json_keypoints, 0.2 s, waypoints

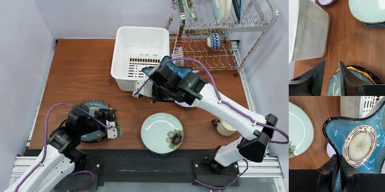R 248 -68 251, 46 28 -84, 88 -6 47, 7. L 186 141 167, 47 -77 -43, -75 -8 -66, 27. Camera -160 19 971, 48 -1 -88, 0 -100 1
{"right": {"points": [192.6, -101.2, 351.8, 236.3, -67.1, 244.6, 259.8, -68.7, 257.0]}, "left": {"points": [129.9, 234.2, 217.9, 168.1, 139.3, 150.9, 203.4, 143.2, 182.2]}}

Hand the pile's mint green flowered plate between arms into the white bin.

{"right": {"points": [241.0, -54.0, 375.3, 292.6, -8.0, 276.7, 309.3, -7.6, 287.7]}, "left": {"points": [123.0, 219.4, 211.8, 137.5, 124.5, 136.0, 168.0, 113.8, 169.8]}}
